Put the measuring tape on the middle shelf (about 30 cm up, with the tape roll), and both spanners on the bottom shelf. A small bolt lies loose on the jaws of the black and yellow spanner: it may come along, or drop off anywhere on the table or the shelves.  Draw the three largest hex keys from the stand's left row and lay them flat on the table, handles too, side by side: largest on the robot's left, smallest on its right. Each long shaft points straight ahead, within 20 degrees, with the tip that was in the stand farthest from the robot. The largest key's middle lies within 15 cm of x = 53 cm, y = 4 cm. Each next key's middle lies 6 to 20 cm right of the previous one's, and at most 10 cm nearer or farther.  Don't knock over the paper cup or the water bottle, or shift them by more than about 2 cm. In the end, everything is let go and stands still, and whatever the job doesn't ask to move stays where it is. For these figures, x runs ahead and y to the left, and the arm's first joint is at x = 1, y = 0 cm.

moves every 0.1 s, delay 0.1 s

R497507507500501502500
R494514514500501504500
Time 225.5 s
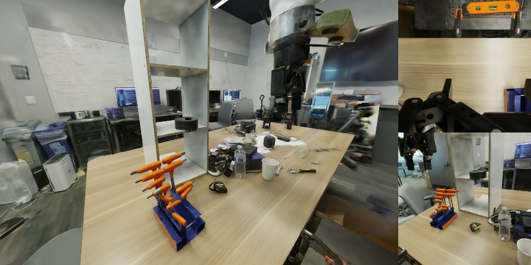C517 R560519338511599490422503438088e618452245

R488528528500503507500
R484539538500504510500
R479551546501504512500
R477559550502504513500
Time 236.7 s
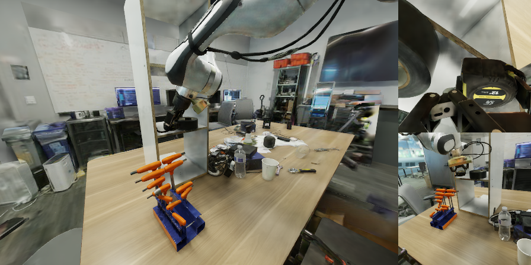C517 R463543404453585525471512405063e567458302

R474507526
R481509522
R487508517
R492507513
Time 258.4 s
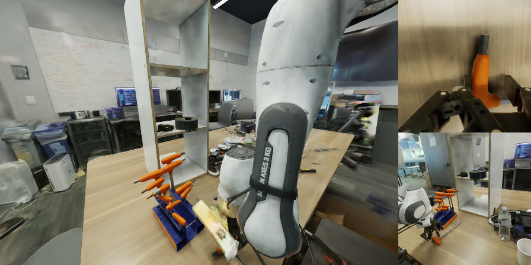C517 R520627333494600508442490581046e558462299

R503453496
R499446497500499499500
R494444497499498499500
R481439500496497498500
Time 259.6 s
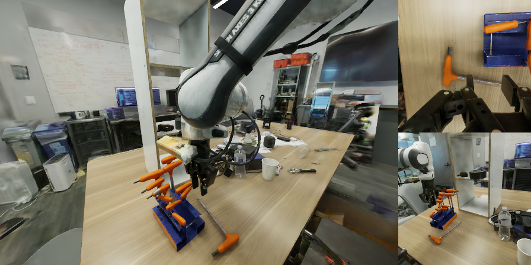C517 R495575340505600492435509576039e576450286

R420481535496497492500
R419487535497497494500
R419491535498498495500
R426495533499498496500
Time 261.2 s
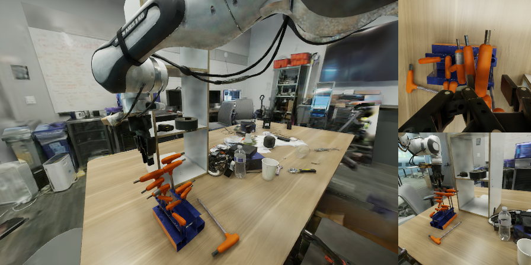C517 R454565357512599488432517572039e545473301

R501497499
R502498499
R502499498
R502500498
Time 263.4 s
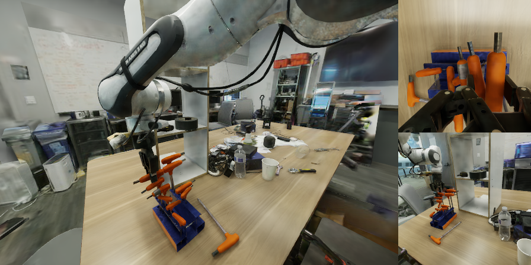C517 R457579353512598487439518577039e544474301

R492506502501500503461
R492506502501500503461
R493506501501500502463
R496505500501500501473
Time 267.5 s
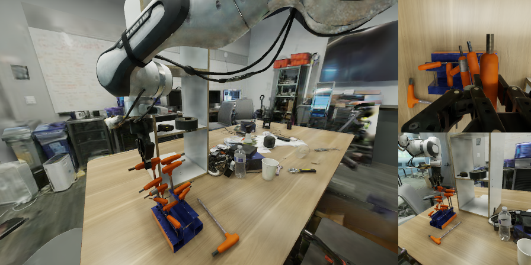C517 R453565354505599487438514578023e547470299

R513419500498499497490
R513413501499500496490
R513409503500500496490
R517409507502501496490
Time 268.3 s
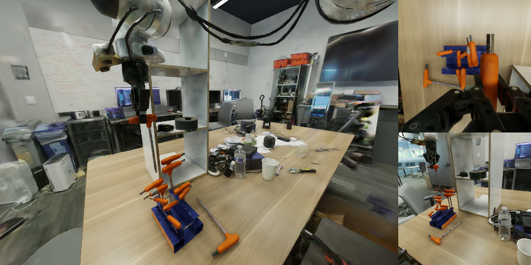C517 R454525355504599489437511577022e552465297

R578450532512503504490
R584469532513502505490
R585486530513501506490
R583511526512500506490
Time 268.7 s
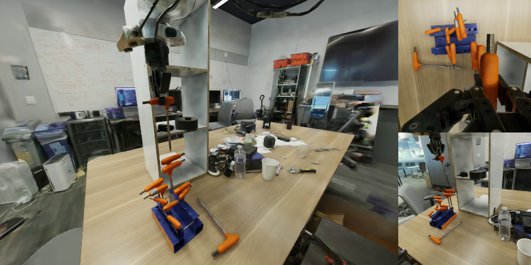C517 R471513369496600503441496580022e567455293

R580530524512499506490
R573545521510499505490
R567553519510498504490
R559556516509498504490
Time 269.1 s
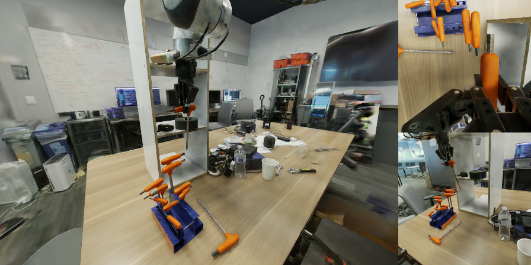C517 R487524379490599511443485581022e580449288

R552557515508498503490
R546555514507498503490
R543552515507498503490
R539549516507498502490
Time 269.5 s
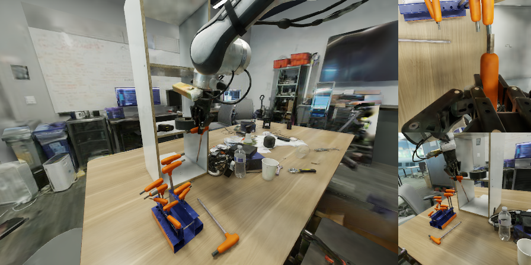C517 R501548385485597518445476580022e585448288

R536548517507498502490
R532548516506497502490
R528548515504497502490
R525543510503497501490
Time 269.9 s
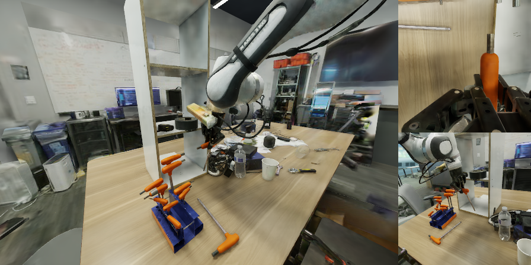C517 R510564389483596523445471579022e583449290

R523538506502498500490
R523529497
R524522490
R526513483501497500490
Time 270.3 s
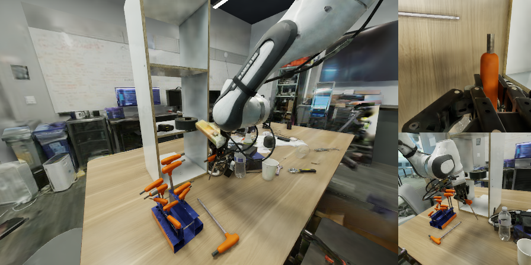C517 R517579389483595525446470579022e579451294

R527507478501497500490
R528503474500497500490
R529501469499497500490
R533506463496497498490
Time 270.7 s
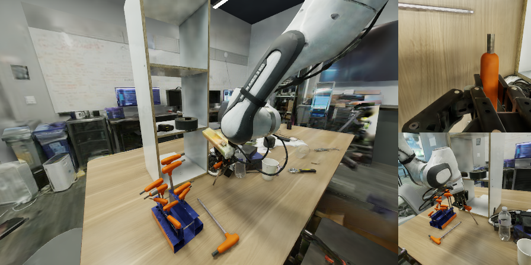C517 R524585384482595527446468578022e581450294

R535511458494497496490
R536519454491496494490
R537527450490497493490
R539538448489497492490
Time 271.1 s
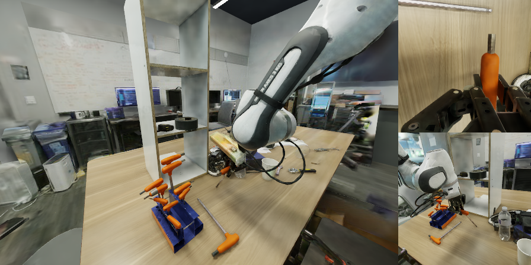C517 R530588377483595524446470578024e584449291

R540546446488497491490
R539554450489497492490
R536560455491497493490
R529564463492497494490
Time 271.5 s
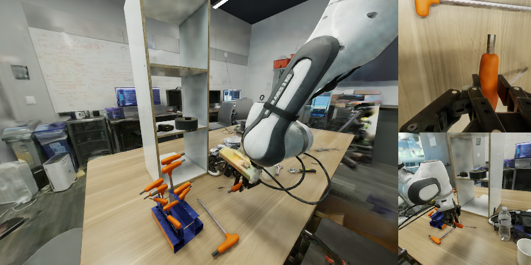C517 R541601362488598516444480581027e582450294

R523566469493497494490
R515560478493497495490
R509553486494497497490
R502540493495498499490
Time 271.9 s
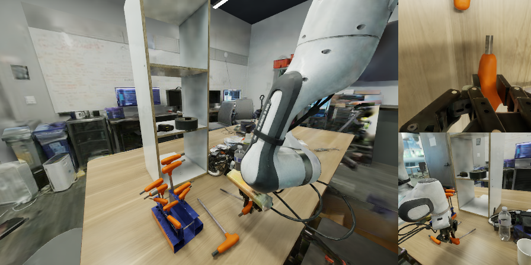C517 R549618354494599512443486581026e574456303

R497530498496498500490
R494521500496498500490
R493516501496498501490
R492510501496498501490
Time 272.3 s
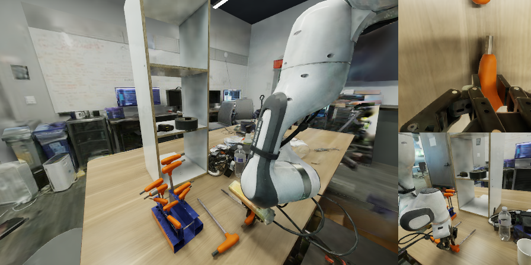C517 R550625353495599511443488581026e571461311

R492506502497498501490
R492503503497498501519
R492501503498498501520
R492501503498497501520
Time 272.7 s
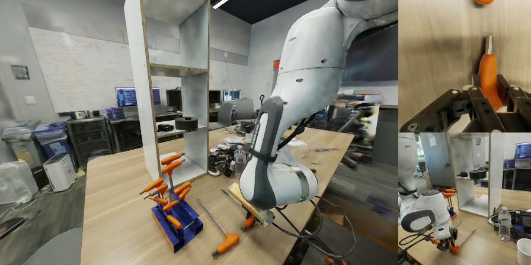C517 R550627352495599510443489582032e571463313

R491500503498497502514
R491499503498498502500
R493499502
R497499500
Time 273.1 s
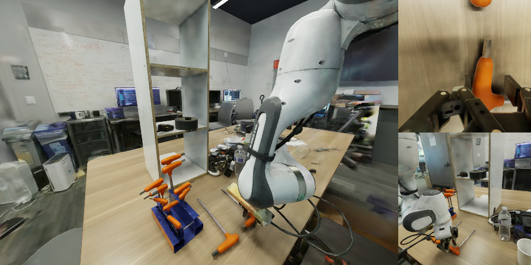C517 R549627353494599510442489581046e571463314

hold
R500499498
hold
hold
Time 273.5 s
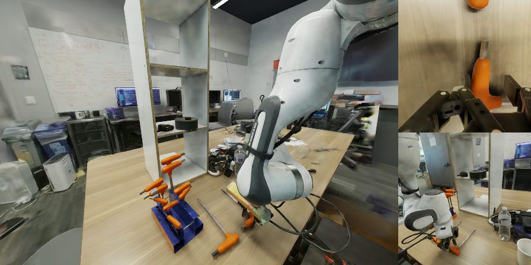C517 R548627353494599508442490581046e572463314

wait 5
R501488499
R502477498
R503464497
R504454495
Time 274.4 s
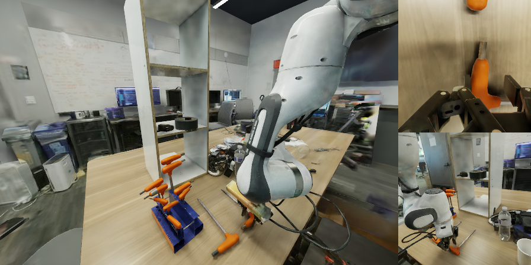C517 R548624354494600507442490581046e573460310

R498452493
R491453490501499500500
R473454489500498501500
R460454489499498501500
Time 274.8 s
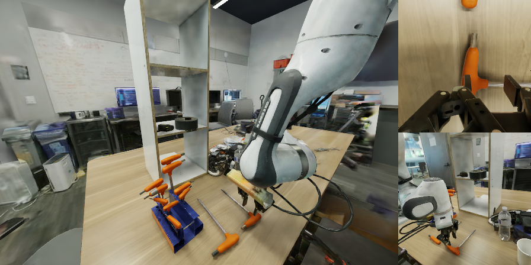C517 R547613355495600508439491579046e576454299

R444452490498498502500
R434451494498498502500
R427451499497498501494
R424453502497497500494
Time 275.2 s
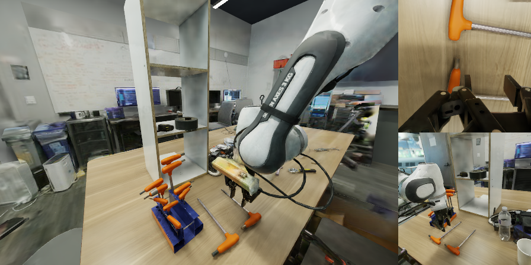C517 R532600351493600505435492576045e582449289

R422457503497496498494
R419461503496495496500
R417466502495494493500
R415472503495494491500
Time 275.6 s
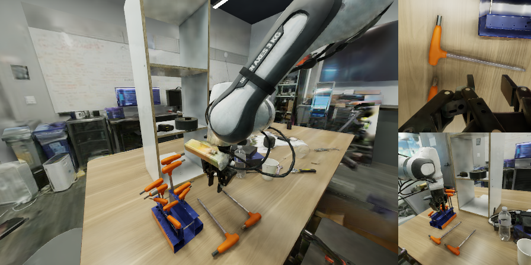C517 R508583351495600500429497571039e581449287

R411479504494494489495
R409485505494494488495
R407490505494495489500
R407493504495496491500
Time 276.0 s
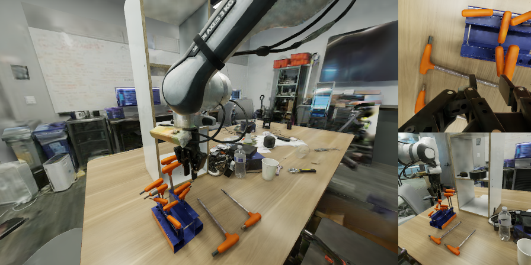C517 R489573350504600495424507565034e571452289

R414496504496497493500
R422498503497498495500
R435501502498500497500
R446502500
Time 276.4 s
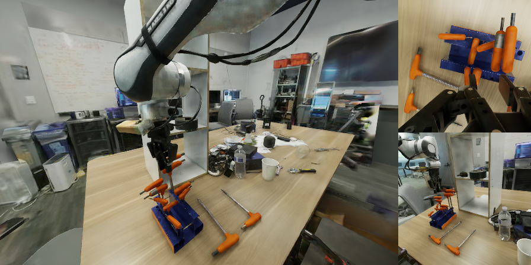C517 R467568351511599492421514560034e555462293

R461505499
R472507497
R480508496
R484509494
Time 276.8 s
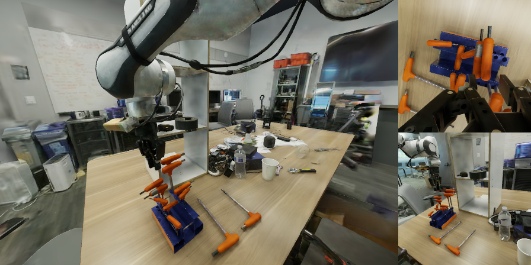C517 R460567353512599491421515559034e549467295

R485508493
R488508494
R492506496
R496503499
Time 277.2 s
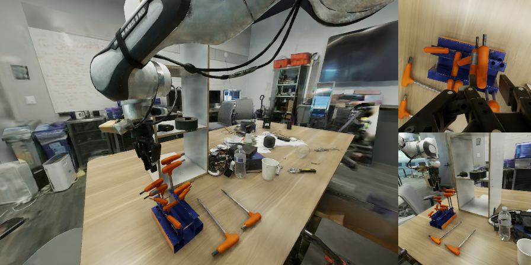C517 R457569351512599490422515561034e547468296

hold
R502498503
R503498502
R502498500
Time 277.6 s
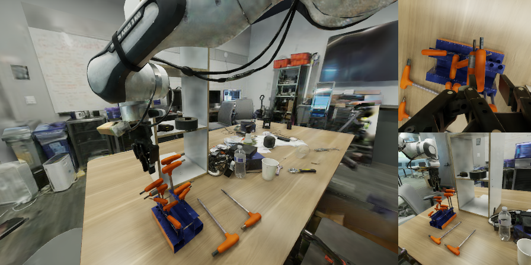C517 R456569351512599491422515561034e546469296

R502499499
R501499498
R501499498
R502499499
R502499499
R502499499
R502499499
R502509497
R503519494499501499500
R504529493
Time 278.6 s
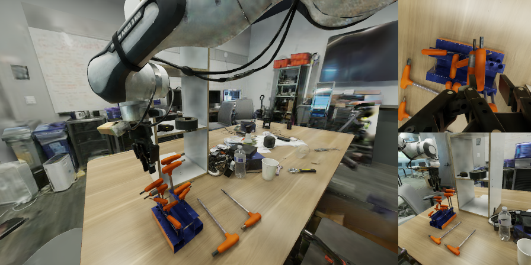C517 R457570351513599490423516561034e546469296

R503537494
R500537497
R498535498
R496528499502501502500
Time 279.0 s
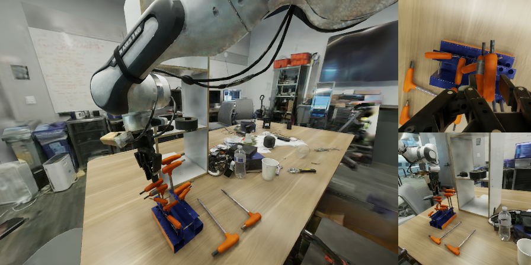C517 R459577349515598489423519561034e545470296

R495522500502501503500
R495517500502501503500
R495514501501501503500
R495512501
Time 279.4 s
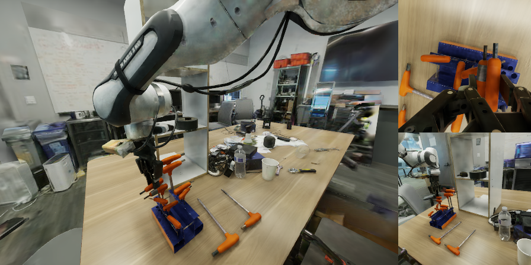C517 R460583348515598489423518561034e544471296

R494510501
R494509502
R495509502
R495509502
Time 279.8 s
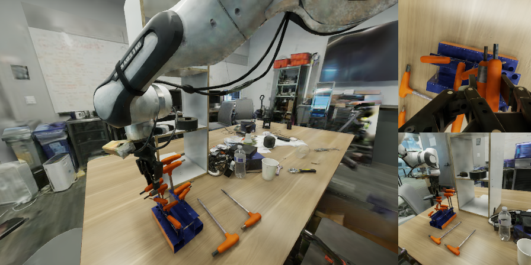C517 R459583348514598489423518562034e544471296

R496508501
R497505500
R497502500
hold
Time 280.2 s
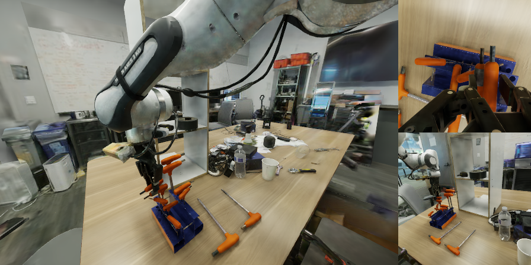C517 R459585348513599490423516562034e543472296

hold
hold
R500498501
R500498501
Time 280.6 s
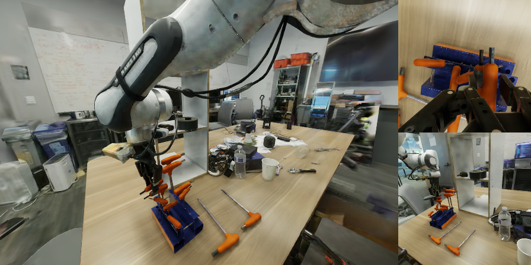C517 R458586348512599490423516562034e543472296

R500498500
R499498500
R499498499
R500498500
hold
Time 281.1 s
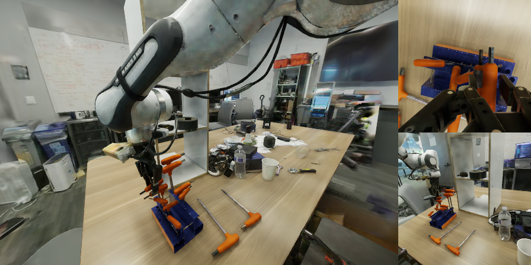C517 R458586348512599489423516562034e544472296

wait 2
R501498500
R501497500
R501497500500500499465
R501498500500500499465
R502499500500500499468
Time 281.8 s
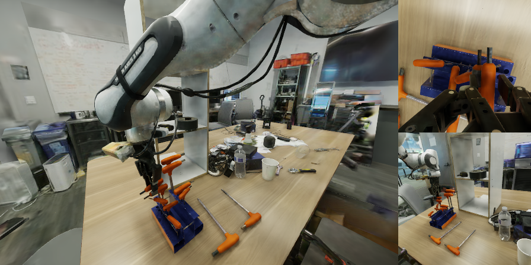C517 R458585349512599490423516562027e544472296

R503499499500500499477
R503499499500500499482
R503499499500500499482
R503499499500500499482
R503499499
R503499499
R503499499
R503499499
R503499499
R503499499
R502500500
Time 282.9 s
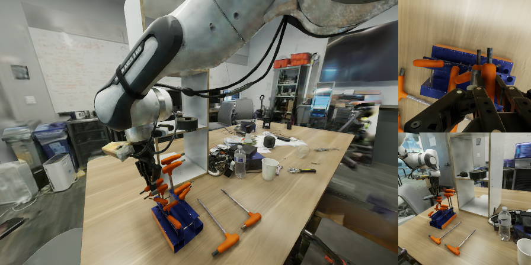C517 R458585348512599490423516562018e544472296

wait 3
R502498500
R502496501499500501490
R502493501
R502491501
R502490501
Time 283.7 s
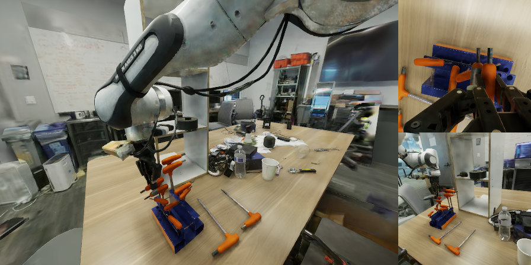C517 R458584349512599489424516562018e544471296

R501489500
R500493500
R500496500
hold
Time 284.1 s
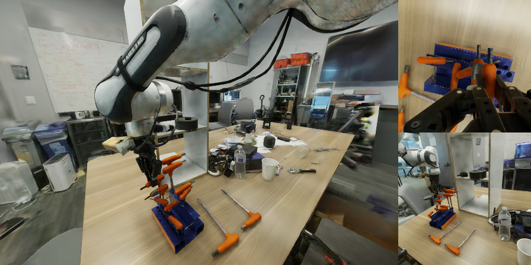C517 R459580349512599489424516563018e545470296

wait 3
R500496501
R499491502
R500485502
R499480502
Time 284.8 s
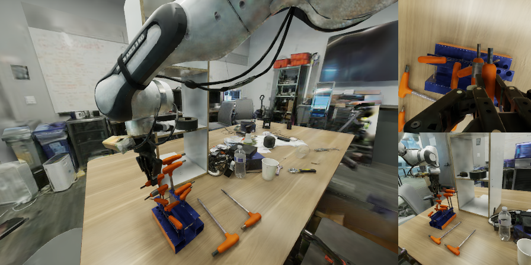C517 R459579349512599489424516563018e546469296

R499476502
R498473503
R498468503
R497464504
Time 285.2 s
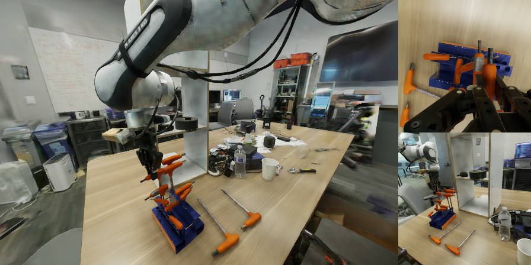C517 R460572349512599488424516563018e548467295

R497456504
R496449504
R496441504
R494435504
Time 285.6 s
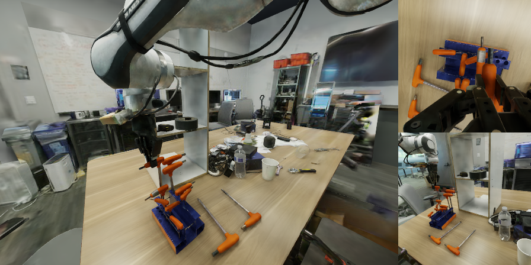C517 R461558348512598488423517562018e552464294

R493433504501500502490
R492433504501500503490
R498439510503501504490
R505446515504503504490
